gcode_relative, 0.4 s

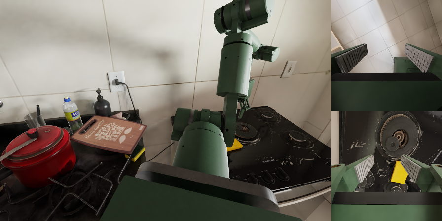R -119 -863 116, -3 -5 -100, -73 68 -1, 65. L 444 436 3, 28 0 -96, 1 -100 1, 85. Base. Head -76 31. Camera 66 -52 595, 21 -82 -53, -97 -25 1

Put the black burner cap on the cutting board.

T1 G91 G1 X-39.8 Y-19.4 Z-45.3 A2.9 B-1.8 C-8.0 S67.7
M100 (base) 0.1 0.1 -0.2
